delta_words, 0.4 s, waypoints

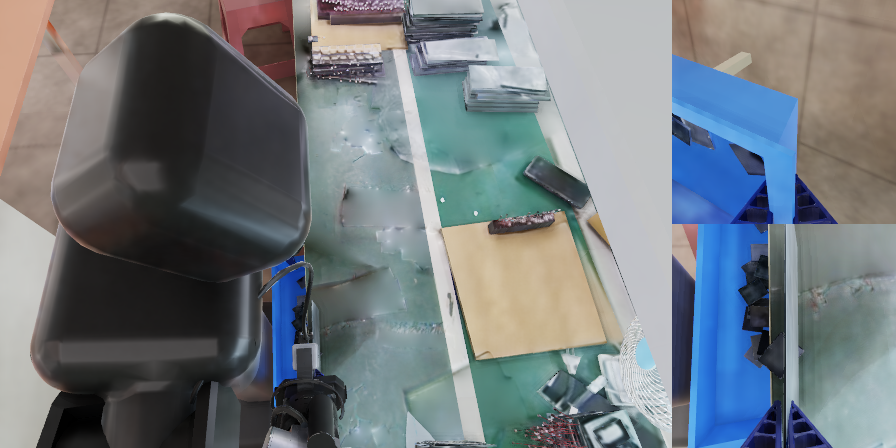R -44 885 100, -4 82 57, 100 -1 9, 6. L -104 1015 370, 28 85 -44, -15 49 86, 11. Camera 948, 0 90 43, 100 0 0

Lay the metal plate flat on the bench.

R left 5 down 1 near 1 tipaway 0 close 2 L right 0 tipaway 0 close 11
